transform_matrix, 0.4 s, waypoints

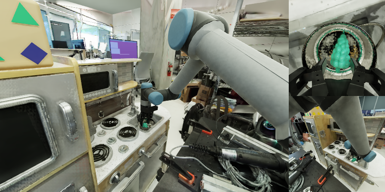R 690 -184 -18, -1 0 -100, 24 97 0, 50. Camera 229 398 484, 59 -72 -36, -76 -65 4
matrix: -0.971 0.241 -0.008 0.690 0.241 0.971 0.001 -0.184 0.008 -0.001 -1.000 -0.018; gripper: 0.050

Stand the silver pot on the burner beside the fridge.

matrix: -0.971 0.239 -0.008 0.691 0.239 0.971 0.001 -0.184 0.008 -0.001 -1.000 -0.003; gripper: 0.049
